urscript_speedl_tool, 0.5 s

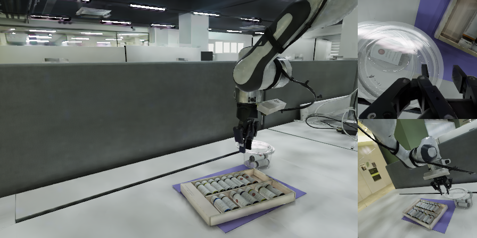R 235 298 797, 1 100 1, -71 1 -71, 34. Camera 393, 0 23 97, 100 2 0

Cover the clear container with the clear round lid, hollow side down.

speedl(in_tool([-0.002, 0.005, -0.023, 0.13, 0.00, 0.00]), a=5)
rq_move(151)
